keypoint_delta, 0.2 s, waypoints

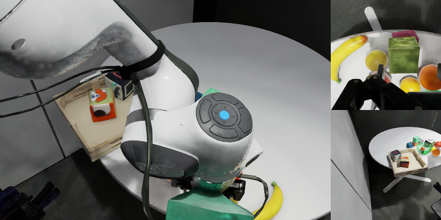R 86 601 315, 4 98 22, -97 -1 23, 79. Camera 746, 0 73 69, 100 0 0

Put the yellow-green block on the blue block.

R516545512503500498493500494
